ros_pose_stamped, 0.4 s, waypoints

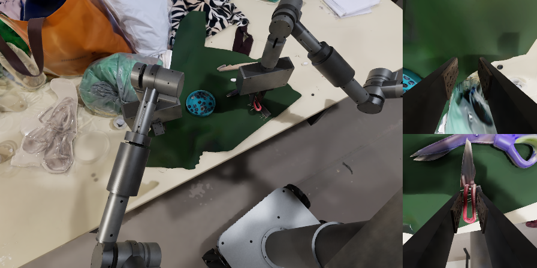R 518 -120 56, -1 -1 -100, -39 -92 1, 20. L 625 198 56, 9 -3 -100, 33 94 0, 28. Base. Camera 271 297 750, 33 -25 -91, -60 -80 0
right_pose: {position: {x: 0.5178, y: -0.1197, z: 0.0563}, orientation: {x: 0.980, y: -0.201, z: -0.003, w: 0.004}}
right_gripper: {position: 0.0196}
left_pose: {position: {x: 0.6251, y: 0.1983, z: 0.0558}, orientation: {x: 0.170, y: 0.984, z: -0.008, w: 0.048}}
left_gripper: {position: 0.0276}
base: {forward: 0.0000, left: 0.0000, turn_left: 0.000}

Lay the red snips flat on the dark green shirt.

right_pose: {position: {x: 0.5142, y: -0.0730, z: 0.0528}, orientation: {x: 0.976, y: -0.218, z: -0.004, w: 0.000}}
right_gripper: {position: 0.0127}
left_pose: {position: {x: 0.6384, y: 0.2343, z: 0.0498}, orientation: {x: 0.182, y: 0.983, z: -0.005, w: 0.019}}
left_gripper: {position: 0.0280}
